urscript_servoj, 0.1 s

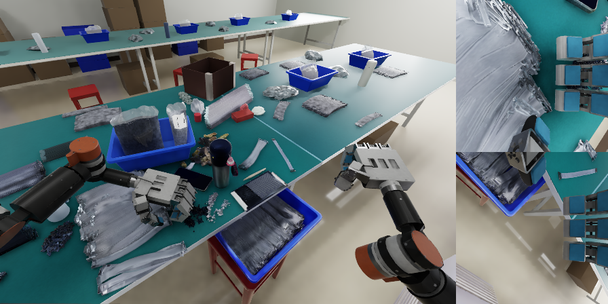R joints 115 -82 44 102 -56 -62 -120, 561 -384 162, 15 -5 -99, -73 67 -14, 41, tips -99 -62 138, -102 -116 137, -76 -133 134, -50 -149 131. L joints -141 -74 -51 48 63 82 91, 489 204 25, -1 9 -100, 39 -92 -9, 18, tips -99 69 133, -89 99 124, -63 114 123, -35 126 115. Torso joints 487. Base. Head 0 41. Camera 126 2 652, 75 0 -66, 0 -100 1
servoj([2.0087, -1.4368, 0.7653, 1.7833, -0.9796, -1.0883, -2.0929]) # right
rq_move(181) # right
set_thumb([-0.099, -0.062, 0.138]) # right
set_index([-0.102, -0.116, 0.137]) # right
set_middle([-0.076, -0.133, 0.134]) # right
set_ring([-0.050, -0.149, 0.131]) # right
servoj([-2.4628, -1.2969, -0.8979, 0.8430, 1.0938, 1.4345, 1.5857]) # left
rq_move(223) # left
set_thumb([-0.099, 0.069, 0.133]) # left
set_index([-0.089, 0.099, 0.124]) # left
set_middle([-0.063, 0.114, 0.123]) # left
set_ring([-0.035, 0.126, 0.115]) # left
set_torso([0.487])
set_base([0.000, 0.000, 0.0000])
set_head([0.0006, 0.7163])

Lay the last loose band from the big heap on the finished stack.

rq_move(178) # right
set_thumb([-0.099, -0.063, 0.138]) # right
set_index([-0.102, -0.115, 0.137]) # right
set_middle([-0.076, -0.132, 0.134]) # right
set_ring([-0.050, -0.148, 0.131]) # right
servoj([-2.4625, -1.2985, -0.8987, 0.8365, 1.0952, 1.4363, 1.5910]) # left
rq_move(205) # left
set_index([-0.091, 0.102, 0.127]) # left
set_middle([-0.065, 0.118, 0.126]) # left
set_ring([-0.037, 0.129, 0.117]) # left
set_base([0.000, 0.000, -0.0003])
